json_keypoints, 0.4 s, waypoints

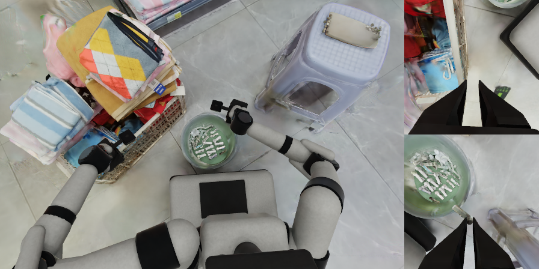R 438 -74 247, 20 5 -98, 91 -38 17, 10. L 269 394 371, -1 -2 -100, -79 -62 2, 22. Camera 137 86 1249, 22 -2 -98, -8 -100 0
{"right": {"points": [414.0, -80.0, 364.8, 424.0, -68.3, 244.8, 451.7, -79.9, 249.9]}, "left": {"points": [269.8, 395.9, 491.3, 252.6, 380.9, 371.7, 285.3, 406.7, 371.0]}}

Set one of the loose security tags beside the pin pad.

{"right": {"points": [435.8, -175.4, 475.5, 457.0, -181.6, 356.9, 478.6, -192.6, 364.0]}, "left": {"points": [263.5, 366.6, 481.7, 249.6, 355.9, 361.2, 283.9, 379.0, 362.3]}}
